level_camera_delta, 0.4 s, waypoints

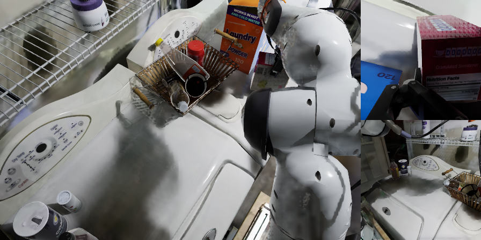R 348 643 684, -8 100 3, -28 1 -96, 66. Camera 790, 1 82 57, 100 -1 0

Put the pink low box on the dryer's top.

R500490499499500501460
